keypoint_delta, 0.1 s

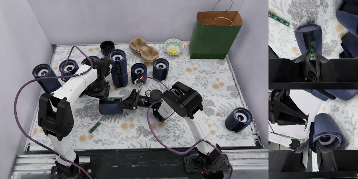R -97 869 466, -98 -5 17, 2 91 40, 18. L -167 831 486, -18 98 5, 11 -3 99, 16. Camera 952, -2 84 54, 100 3 0

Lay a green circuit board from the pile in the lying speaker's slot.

R500499499501513505500481491 L494505507508504463515501495
